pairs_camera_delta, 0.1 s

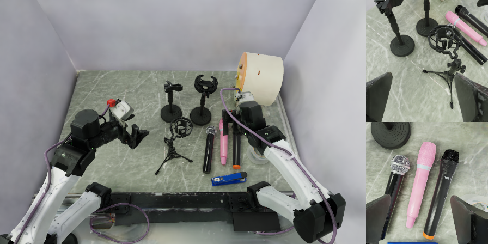R 212 11 904, -11 -30 95, 99 -11 9, 85. L -154 7 766, 70 -40 59, 67 65 -36, 85. Camera 961, 2 -52 -86

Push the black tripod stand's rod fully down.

R: position x=+0 y=+0 z=+0 grip=+1 | L: position x=+1 y=-6 z=-2 rotation rx=+0.9 ry=+0.7 rz=-1.0 grip=+1
